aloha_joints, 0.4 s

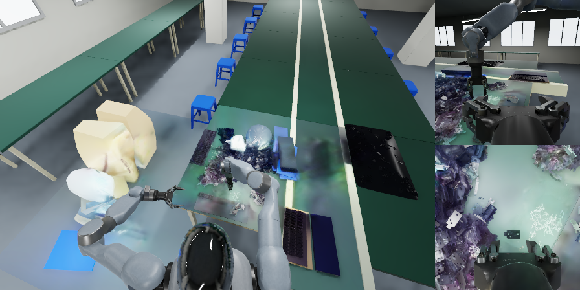R joints 34 85 -112 51 -127 16 54, 597 -94 23, -1 0 -100, -98 -18 1, 54. L joints -2 -26 64 -70 -76 -30 76, 438 193 183, 0 -99 -17, -100 0 0, 103. Camera -45 -37 1284, 64 2 -77, 1 -100 -2
[-0.031, -0.460, 1.111, -1.217, -1.329, -0.529, 1.332, 1.00, 0.594, 1.485, -1.961, 0.887, -2.216, 0.283, 0.940, 0.53]

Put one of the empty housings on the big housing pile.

[-0.031, -0.460, 1.111, -1.217, -1.329, -0.529, 1.332, 1.00, 0.587, 1.463, -1.964, 0.893, -2.227, 0.260, 0.924, 0.47]
